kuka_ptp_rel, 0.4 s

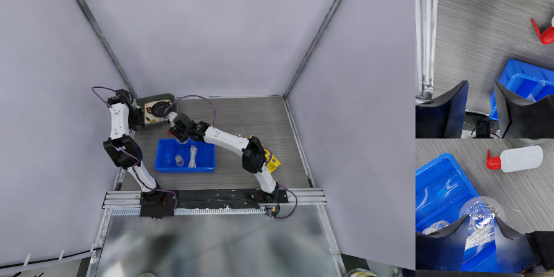R joints 59 123 113 -31 7 -2, 315 178 185, 49 59 -64, 81 -57 10, 35. L joints 17 108 107 -73 0 0, 363 418 188, 25 8 -96, 29 -96 -1, 37. Camera -165 6 966, 50 2 -87, -1 -100 -3

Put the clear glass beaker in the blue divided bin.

R: PTP_REL {A1 3.88, A2 4.98, A3 7.77, A4 -3.98, A5 -1.65, A6 0.55}
R: GRIP(0.0)
L: GRIP(37.1)
